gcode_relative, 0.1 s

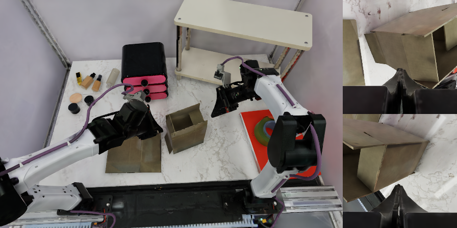R 312 -185 155, 9 72 -69, 52 -62 -59, 0. L 237 22 172, 56 -47 -68, -1 -83 56, 0. Camera -101 -35 858, 51 2 -86, 0 -100 -2

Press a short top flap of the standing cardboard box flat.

T1 G91 G1 X-0.7 Y0.7 Z-3.6
T2 G91 G1 X0.2 Y-0.5 Z0.8
